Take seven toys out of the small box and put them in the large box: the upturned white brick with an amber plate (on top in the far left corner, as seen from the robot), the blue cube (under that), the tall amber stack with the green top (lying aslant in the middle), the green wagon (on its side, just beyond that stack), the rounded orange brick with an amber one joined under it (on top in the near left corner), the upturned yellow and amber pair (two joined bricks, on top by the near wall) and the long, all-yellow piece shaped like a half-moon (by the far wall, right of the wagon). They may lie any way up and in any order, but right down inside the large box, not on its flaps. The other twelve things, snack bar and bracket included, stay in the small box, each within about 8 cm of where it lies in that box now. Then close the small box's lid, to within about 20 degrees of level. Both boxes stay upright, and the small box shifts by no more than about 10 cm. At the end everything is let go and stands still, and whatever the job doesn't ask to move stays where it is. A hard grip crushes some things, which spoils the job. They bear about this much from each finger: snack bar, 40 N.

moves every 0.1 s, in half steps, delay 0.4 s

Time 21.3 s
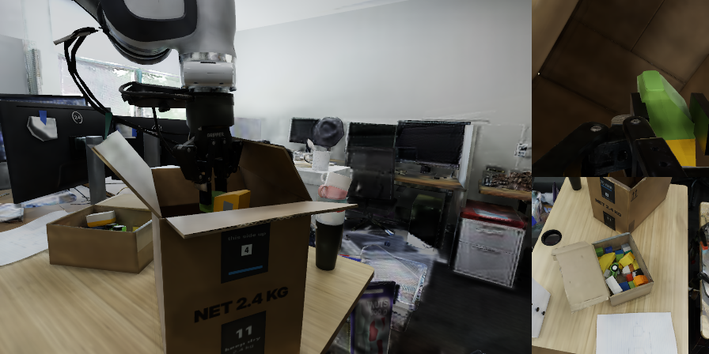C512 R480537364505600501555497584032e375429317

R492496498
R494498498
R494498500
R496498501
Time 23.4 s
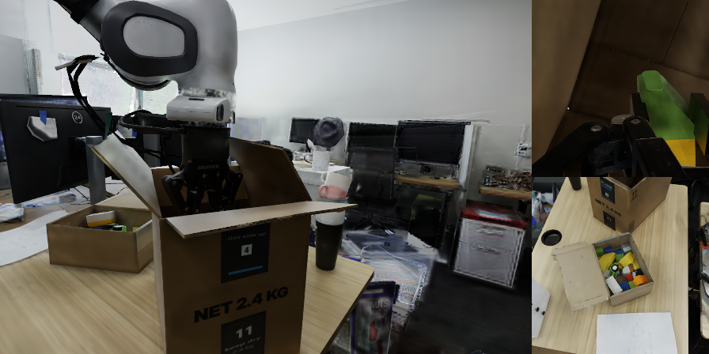C512 R477551360498600499575502566032e380430319

R552580508508544486490
R554582506507526483490
R553576504505512483490
R549568503502502484490
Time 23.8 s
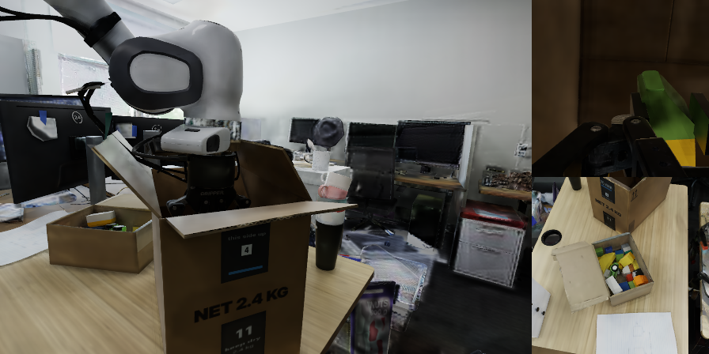C512 R480561359499600500589501545032e386433323

R538548504502500486490
R531540502501496490490
R527536501500492492490
R524534502500492494490
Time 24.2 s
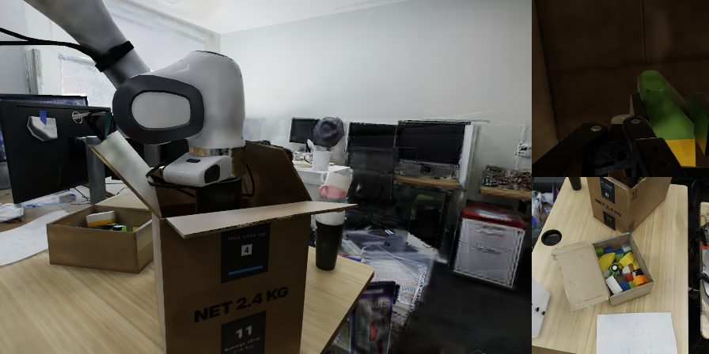C512 R485570360505600503594495534032e392436326

R524534502500492494490
R526534503499492496490
R528532503499492496490
R530532504499492496490
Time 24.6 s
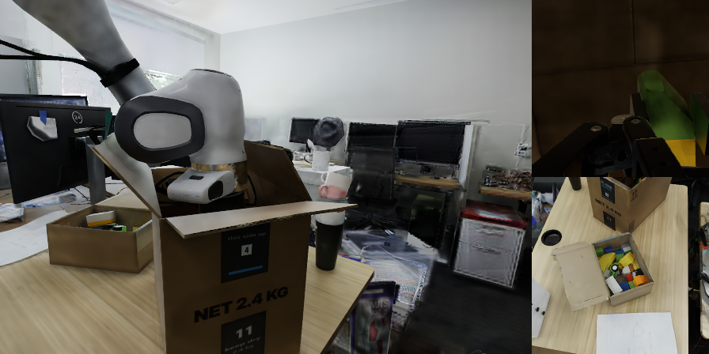C512 R488575360508600502593492536032e396438328

R530530504500494494490
R528524503502496494490
R526520505502496494490
R523514506
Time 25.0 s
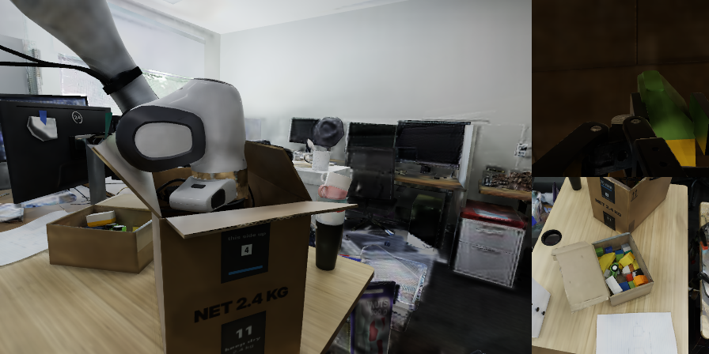C512 R488578359508600502591492540032e398439329

R523512508
R521512508
R521512508
R517512507
